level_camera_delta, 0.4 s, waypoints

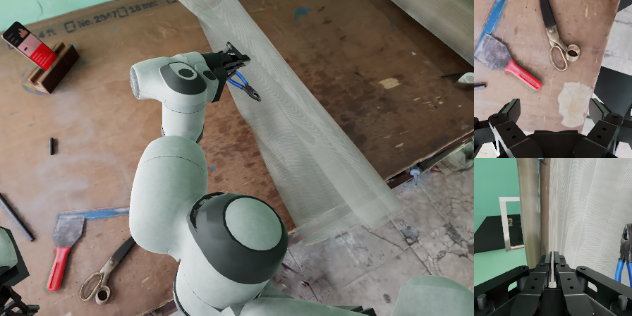R 25 604 624, 75 34 56, -29 94 -18, 3. L -404 615 29, 0 100 -1, 62 -1 -78, 85. Camera 812, 1 89 46, 100 -1 0

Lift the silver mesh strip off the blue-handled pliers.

R500502491497500504527 L500500500500500500501
